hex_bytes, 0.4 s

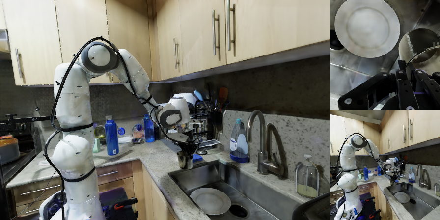R 120 367 861, 17 97 17, -71 0 70, 4. Camera 632, -1 11 99, 100 6 0

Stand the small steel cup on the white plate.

7D552689B8497FF8DDFEA
